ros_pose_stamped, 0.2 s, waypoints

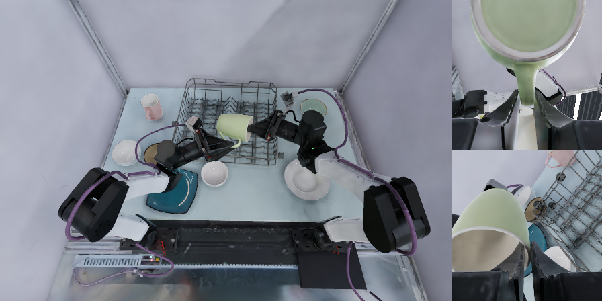R 321 -53 262, 50 87 -2, 58 -35 -74, 5. L 242 14 278, 36 -91 20, -5 20 98, 13. Camera -119 12 855, 51 2 -86, 1 -100 -2
right_pose: {position: {x: 0.3208, y: -0.0533, z: 0.2622}, orientation: {x: -0.711, y: -0.079, z: -0.413, w: 0.563}}
right_gripper: {position: 0.0051}
left_pose: {position: {x: 0.2421, y: 0.0143, z: 0.2782}, orientation: {x: 0.619, y: 0.127, z: 0.136, w: 0.763}}
left_gripper: {position: 0.0132}

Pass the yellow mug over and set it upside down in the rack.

right_pose: {position: {x: 0.3192, y: -0.0520, z: 0.2626}, orientation: {x: -0.711, y: -0.076, z: -0.412, w: 0.564}}
right_gripper: {position: 0.0000}
left_pose: {position: {x: 0.2419, y: 0.0144, z: 0.2763}, orientation: {x: 0.620, y: 0.131, z: 0.133, w: 0.762}}
left_gripper: {position: 0.0000}
